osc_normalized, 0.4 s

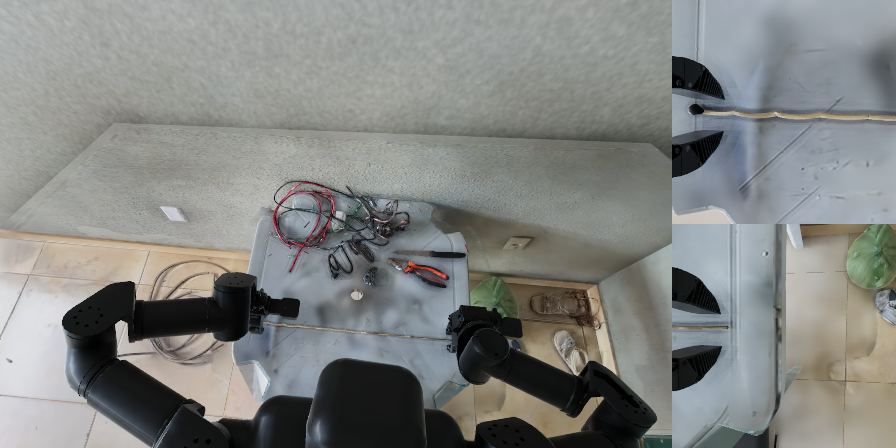R 301 -284 23, -1 0 -100, -100 0 1, 31. L 303 267 23, -1 0 -100, -100 0 1, 31. Camera 52 50 1183, 45 2 -89, 8 -100 2

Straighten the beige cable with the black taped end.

[0.005, 0.003, 0.348, 0.003, -0.006, -0.001, 0.15, 0.010, 0.000, 0.348, -0.011, -0.009, -0.005, 0.16]
